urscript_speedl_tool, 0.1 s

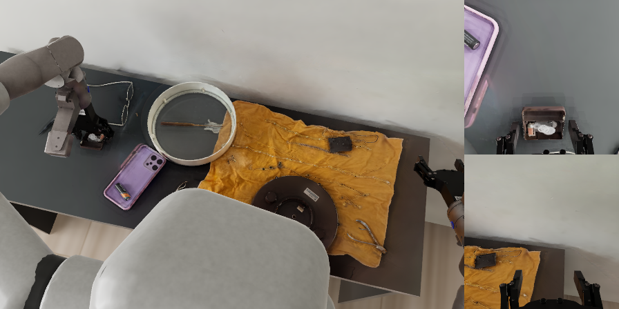R 427 844 310, 7 57 82, 100 0 -9, 70. L -345 998 437, -3 98 -19, -99 0 13, 68. Camera 1023, 0 93 36, 100 0 0

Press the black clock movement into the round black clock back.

speedl(in_tool([0.000, 0.000, 0.000, 0.00, 0.00, 0.00]), a=5) # right
rq_move(0) # right
speedl(in_tool([0.005, 0.000, 0.004, 0.00, 0.00, 0.00]), a=5) # left
rq_move(0) # left
